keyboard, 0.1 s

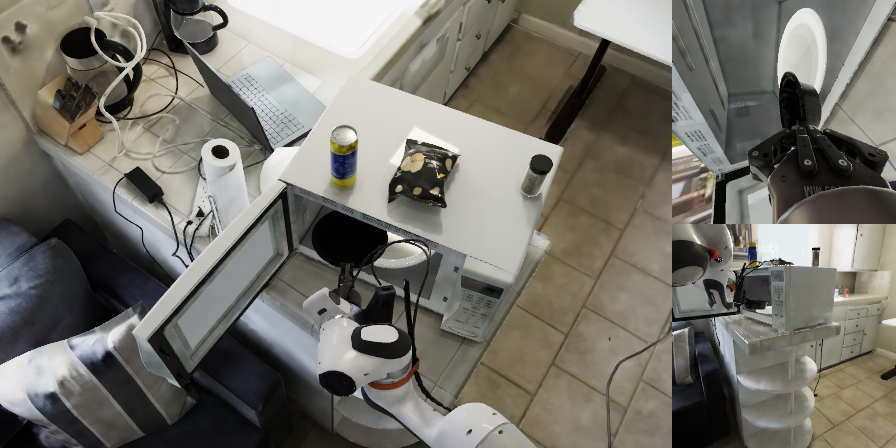R 30 1187 643, 7 39 92, -4 92 -39, 2. Camera 1322, 0 84 54, 100 0 0

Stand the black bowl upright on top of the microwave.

> a3 r2 s11 x2
